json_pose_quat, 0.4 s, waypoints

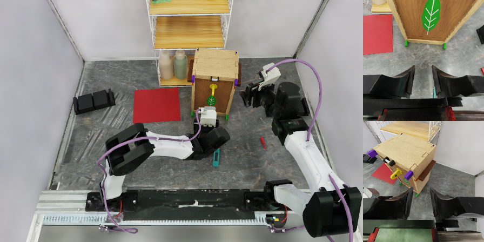R 354 -213 243, 88 42 -22, 44 -90 3, 49. L 285 -68 64, 89 -10 -44, -8 -99 6, 47. Camera -189 12 955, 50 2 -87, 0 -100 -3
{"right": {"position": [0.354, -0.213, 0.243], "rotation": [0.129, -0.759, -0.185, -0.611], "gripper": 0.049}, "left": {"position": [0.285, -0.068, 0.064], "rotation": [0.048, 0.850, -0.016, 0.525], "gripper": 0.047}}

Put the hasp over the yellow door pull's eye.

{"right": {"position": [0.338, -0.206, 0.223], "rotation": [0.198, -0.767, -0.327, -0.516], "gripper": 0.050}, "left": {"position": [0.212, -0.083, 0.066], "rotation": [0.051, 0.888, -0.056, 0.454]}}
